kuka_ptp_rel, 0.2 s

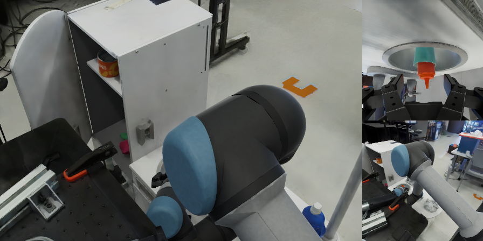R joints -177 -24 105 -216 -128 -148, 657 13 51, 58 -59 -56, 71 70 -1, 59. Camera 118 403 914, 58 -41 -70, -58 -81 0

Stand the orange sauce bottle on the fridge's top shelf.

PTP_REL {A1 0.10, A2 -0.05, A3 0.01, A4 -0.10, A5 -0.15, A6 0.03}
GRIP(59.8)
